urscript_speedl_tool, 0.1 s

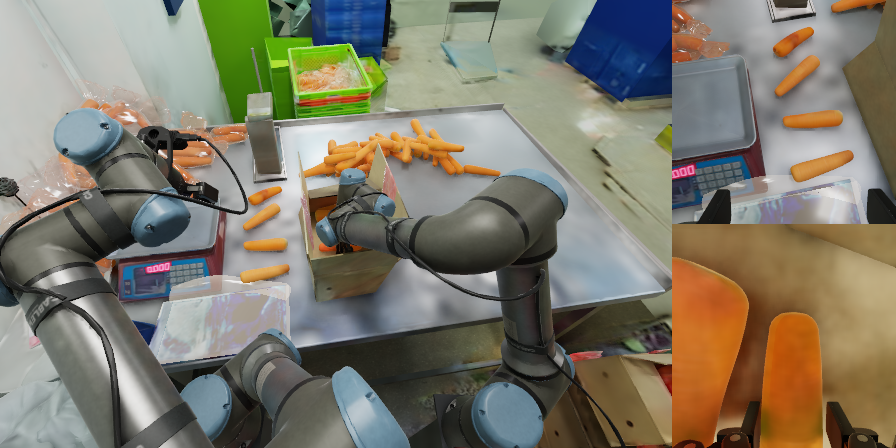R 8 901 597, -9 95 -31, 26 -28 -92, 46. L -327 505 491, 1 88 48, 100 1 -3, 88. Camera 935, -1 77 64, 100 1 0

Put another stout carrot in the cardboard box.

speedl(in_tool([-0.012, 0.004, -0.060, 0.00, 0.00, 0.00]), a=5) # right
rq_move(94) # right
speedl(in_tool([0.000, 0.000, 0.000, 0.00, 0.00, 0.00]), a=5) # left
rq_move(0) # left
